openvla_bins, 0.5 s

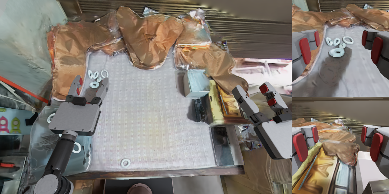R 427 -39 546, -16 -84 52, 99 -11 12, 106. L -245 -79 623, 3 -77 64, 99 9 6, 106. Camera 623, 5 -36 -93

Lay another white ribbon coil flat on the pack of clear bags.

128 128 128 128 128 128 254 125 126 129 116 152 197 255
